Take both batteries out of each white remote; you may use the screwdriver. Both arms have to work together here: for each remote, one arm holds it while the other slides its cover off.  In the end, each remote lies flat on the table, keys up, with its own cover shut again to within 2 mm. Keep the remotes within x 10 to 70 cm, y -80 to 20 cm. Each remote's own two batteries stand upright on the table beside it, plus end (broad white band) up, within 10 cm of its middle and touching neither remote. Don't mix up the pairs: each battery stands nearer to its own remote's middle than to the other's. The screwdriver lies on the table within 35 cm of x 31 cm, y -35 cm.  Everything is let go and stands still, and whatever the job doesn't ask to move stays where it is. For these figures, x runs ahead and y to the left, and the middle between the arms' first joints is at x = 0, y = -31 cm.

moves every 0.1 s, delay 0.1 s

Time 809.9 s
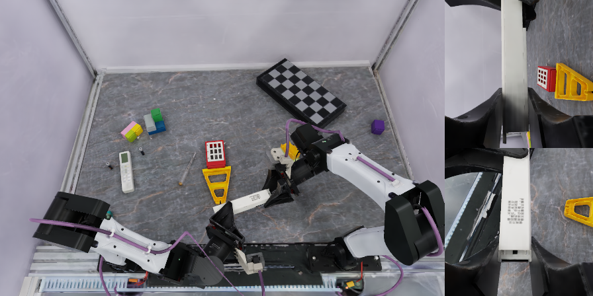C560 R513699323413531462467520592029 L496694319558515580504598479024

R519524510502506486490 L464502512511483509500
R519524510502506486490 L463502512511483509500
R519524510502506486490 L461502512511483509500
R519524510502506486490 L460502511511483509500
R519524510502506486490 L459501511511483509500
R519524510502506486490 L459501511511483509500
R520525510502506486490 L458502511511483509500
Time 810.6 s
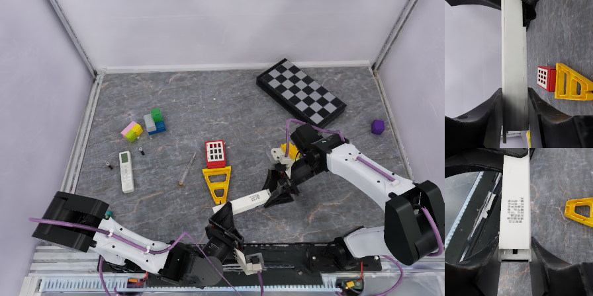C560 R512699323413531462467521592029 L495693319559515580504598479024

R520525511502506486490 L458502511511483509500
R520525511503506486490 L459502511511483509500
R520525511503506486490 L459502512511483509500
R520525511503506485490 L459502511511483509500
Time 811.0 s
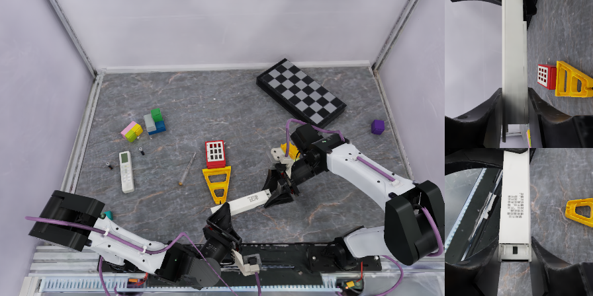C560 R512699323413531462467521592029 L494693319559515580504598479025

R520526511503506485490 L459502511511483509500
R520526511503506486490 L461502512511484509500
R520526512503506486490 L462502513512483509500
R519525511503506486490 L464502513512484509500
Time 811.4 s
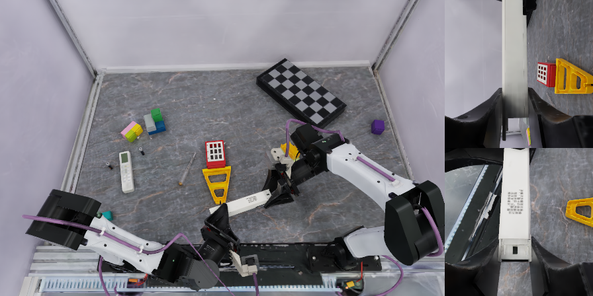C560 R513699323413531462467521592029 L493693318559515580504598479024

R520525511503506486490 L464502513512484509500
R520525511503506486490 L464502513512484509500
R520525511503506486490 L465502513512484509500
R519525511503506486490 L465502513512483509500
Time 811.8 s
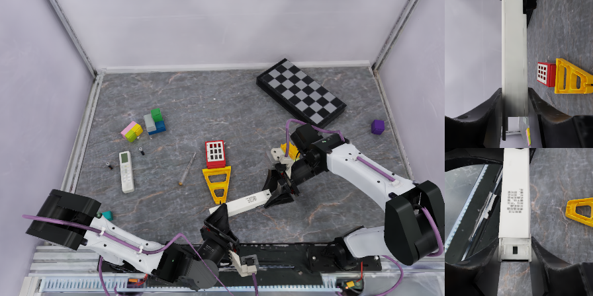C560 R513699323413531462467521592029 L492693318559515580504598479024

R519525511503506486490 L465502513511483509500
R519525511503506486490 L465502513511483509500
R519525511503506486490 L464501512512484509500
R519525511503506486490 L463501512512484509500
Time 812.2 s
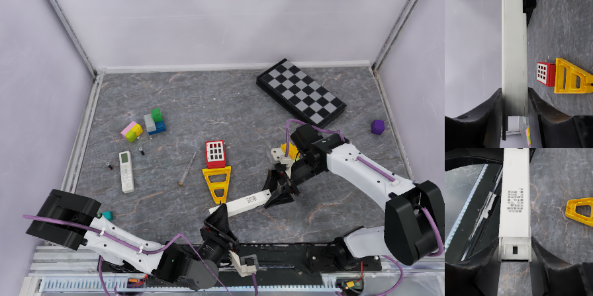C560 R513699323413531462467521592029 L492693318559515580504598479024

R519525511503506486490 L462501512512484509500
R519525511503506486490 L461500511512484509500
R519525511503506486490 L462500511512484509500
R519525511503506486490 L463501512512484509500
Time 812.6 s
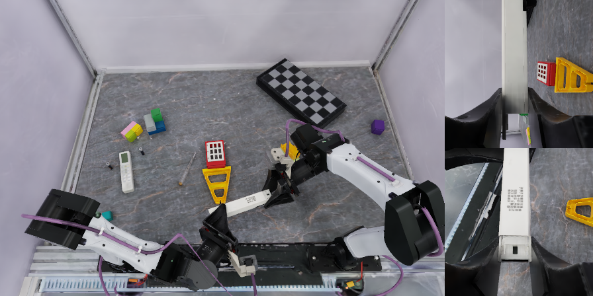C560 R513699323413531462467521592029 L492693318559515580504598479024

R520525512503506486490 L464501512512484509500
R520526512503506486490 L464501512512484509500
R519525511503506486490 L465501513512484509500
R519525511503506486490 L465501513512484509500
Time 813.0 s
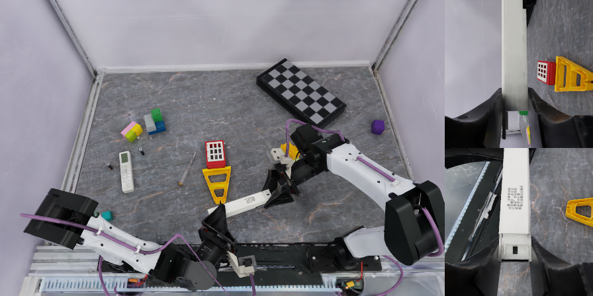C560 R513699323413531462467521592029 L491693318559515580504598479024

R519525511503506486490 L465501513512484509500
R519525511503506486490 L465501513512484509500
R516521510502505488490 L472501510510487508490
R513517508502504491490 L478501508508489507490
R510513506502503493490 L484501506506492505490
R507509504501502495490 L489500504504495504490
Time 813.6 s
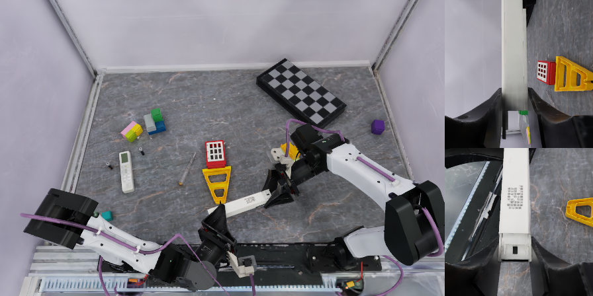C560 R513699323413531462467521592029 L491693318559515580504598479024

R504505503501501497490 L495500502503497503490
R501501501500500499490 L501500500501500502490
R501501501 L501501500501500503523
R501502501 L500501500501500503523
R501503502 L500501500501500503519
R502504501
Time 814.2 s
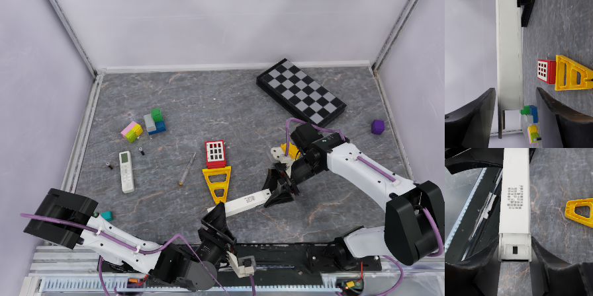C560 R512698323413531462467521592029 L491694318558515580502598480045

R502504501 L502498500
R502505501 L502498500
R502504501 L502498500
R502504500 L504495485
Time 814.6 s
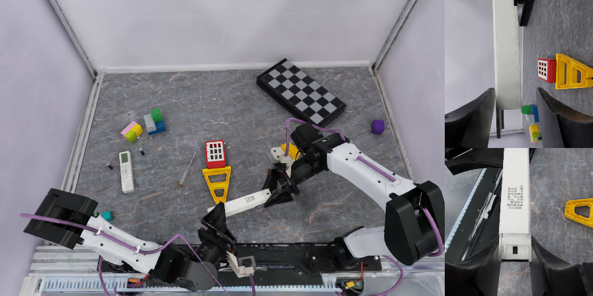C560 R512698323413531462467521592029 L491694318558516580501598480045

R502504500 L505492471
R502504500 L505492465
R501504500 L501495468499497499500
R509514504502503499490 L496505489493496500500
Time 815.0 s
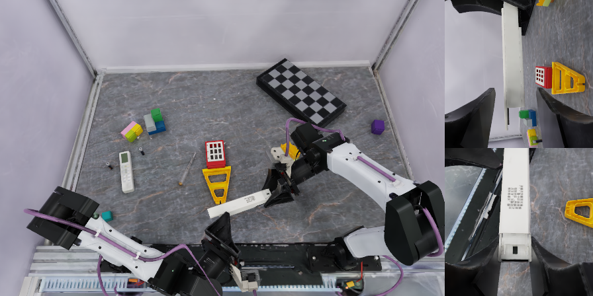C560 R513698323413531462467521592029 L494691309562517577502597478045

R516524508504505498490 L496511503487496499500
R522533511505506497490 L497515515481497498500
R524536512507505497490 L502516519476499497500
R523537512508504497490 L507514518473501495500
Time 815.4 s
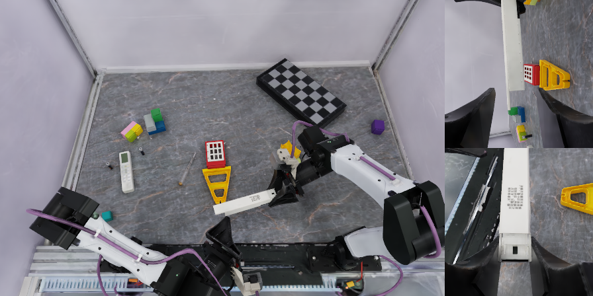C560 R517703326411533468473519594029 L494694309560525576502594467045

R524539511508504497490 L510514515472503494500
R524539510509504497490 L512515512472504494500
R524539511509504498490 L513516511472505495500
R524539512509504498490 L514517511472506495500
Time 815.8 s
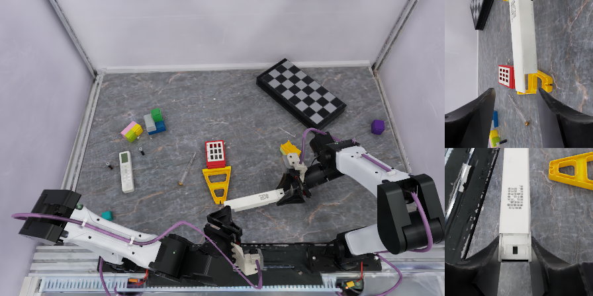C560 R524713330410537477480514597029 L495698316561541568507583444045

R524539512509504497490 L515516510471506494500
R522538510509504497490 L516514508471507493500
R520536509510504497490 L517512507471507492500
R515533506508502497490 L518510506471507492500
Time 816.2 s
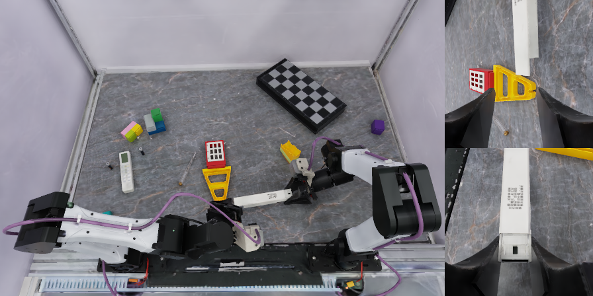C560 R532723334409540486487507599029 L497705323562556556509565425045

R512530504505500498490 L519508506471507491500
R506527502503499498490 L520509505471508491500
R504526499 L520512504471508492500
R502518497 L520511503472508492500
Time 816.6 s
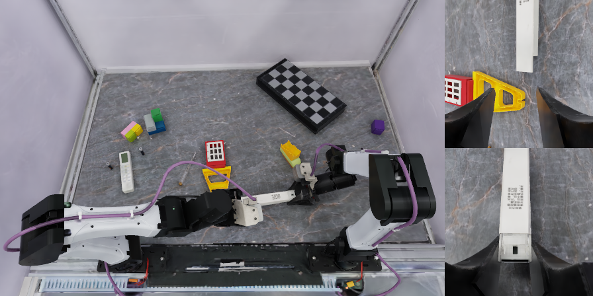C560 R535731336410541489489502599029 L499710330566566537512540409045

R501512496 L520507501475508492500
R501508496 L520502500479508492500
R501507494 L517499496485507493500
R501506493 L515498496488506493500
